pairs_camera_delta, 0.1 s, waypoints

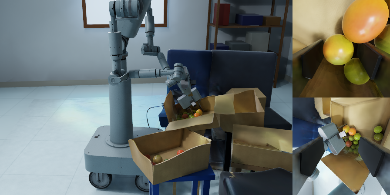R 286 -48 1978, 33 42 84, 3 89 -46, 62. L 382 111 2217, 54 79 28, -83 56 2, 59. Base. Head -24 71. Camera 1027, 0 -94 -34

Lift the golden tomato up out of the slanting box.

R: position x=+2 y=+4 z=+6 grip=+1 | L: position x=+0 y=+0 z=+0 rotation rx=+0.0 ry=+0.0 rz=+0.1 grip=-1 | head pan=+0.3 tilt=-0.2
